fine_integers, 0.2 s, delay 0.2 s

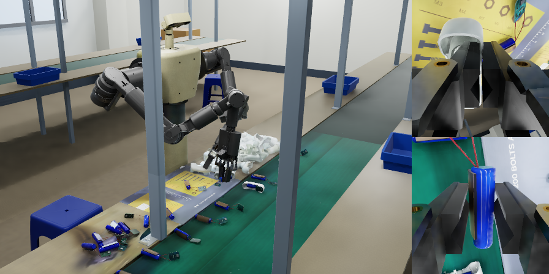R 411 -171 91, -4 -15 -99, -99 17 1, 19. L 266 -89 78, -22 -57 -79, 48 -77 42, 2. Camera 1247 -1539 854, -53 78 -34, 83 56 0
41101,-17054,9070,19406,-23015,1441,1946,26572,-8872,7771,24895,5526,-4876,168

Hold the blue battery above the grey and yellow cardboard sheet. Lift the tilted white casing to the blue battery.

41133,-17250,8932,19440,-22981,1462,759,31432,-8040,7360,23989,10928,-5174,0
